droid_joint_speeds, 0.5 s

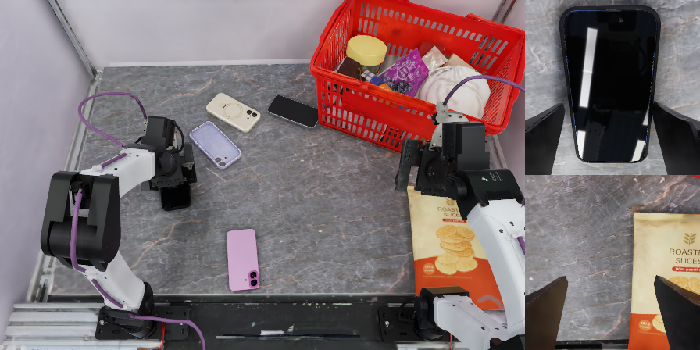R joints 3 58 55 -47 1 9, 259 -284 183, 64 3 -77, -7 -99 -9, 83. L joints -7 97 53 -21 -8 -15, 344 279 23, 43 8 -90, 18 -98 -1, 81. Camera -163 13 957, 49 3 -87, 1 -100 -3

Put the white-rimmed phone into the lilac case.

[0.00, 0.00, 0.00, 0.00, 0.00, 0.00, 0.00, -0.16, -0.03, 0.38, -0.29, -0.01, -0.01, 0.00]
